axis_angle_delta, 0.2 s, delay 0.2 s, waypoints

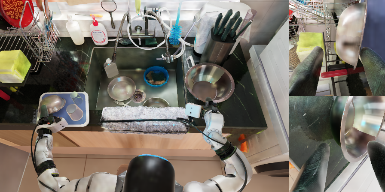R 379 -197 134, 74 -3 -67, 67 -2 74, 43. L 266 511 89, 90 38 -20, -19 -7 -98, 48. Camera -5 -6 862, 47 10 -88, 15 -99 -3

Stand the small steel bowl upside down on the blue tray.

right position: 2.4 -2.2 -3.0; rotation: 0.07 1.00 0.03 7.0; gripper: 4.4
left position: -1.4 -0.7 -2.0; rotation: -0.39 0.92 0.00 13.2; gripper: 7.8
